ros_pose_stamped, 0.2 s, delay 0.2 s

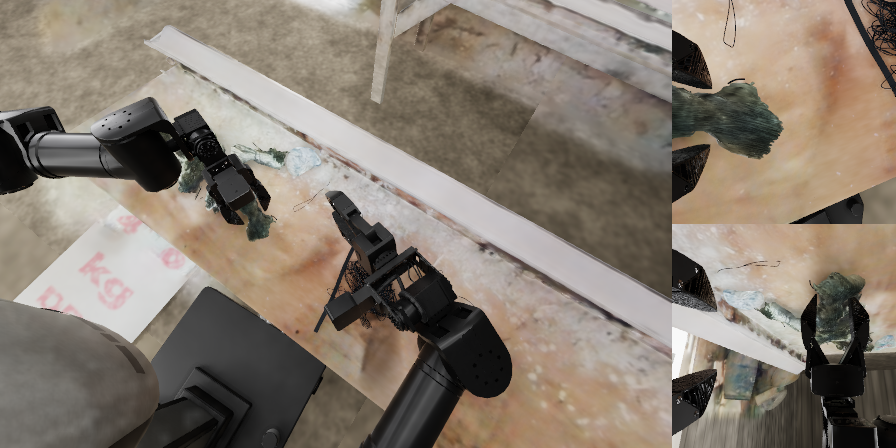R 462 -154 197, 41 85 -34, 15 31 94, 55. L 394 29 72, -11 -23 -97, -90 43 0, 53. Camera 247 -292 755, 31 19 -93, 50 -87 -1
right_pose: {position: {x: 0.4615, y: -0.1540, z: 0.1974}, orientation: {x: 0.181, y: 0.799, z: 0.559, w: 0.126}}
right_gripper: {position: 0.0551}
left_pose: {position: {x: 0.3938, y: 0.0291, z: 0.0716}, orientation: {x: 0.530, y: -0.838, z: 0.069, w: 0.107}}
left_gripper: {position: 0.0533}

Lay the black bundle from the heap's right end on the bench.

right_pose: {position: {x: 0.4614, y: -0.1540, z: 0.1974}, orientation: {x: 0.182, y: 0.799, z: 0.559, w: 0.127}}
right_gripper: {position: 0.0558}
left_pose: {position: {x: 0.3408, y: -0.0160, z: 0.0701}, orientation: {x: 0.530, y: -0.838, z: 0.069, w: 0.110}}
left_gripper: {position: 0.0154}
